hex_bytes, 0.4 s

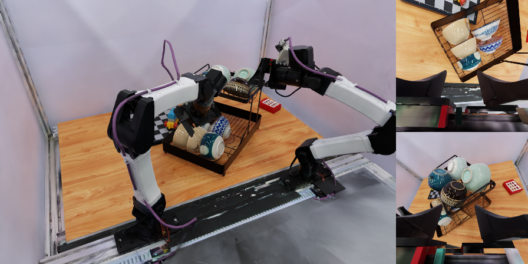R 230 471 979, -55 24 80, 83 31 47, 87. L 7 579 838, -17 78 60, 81 -24 54, 83. Camera 775, 0 58 81, 100 0 0

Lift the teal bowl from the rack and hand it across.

80080080080080080000063196A8729D48066800D8
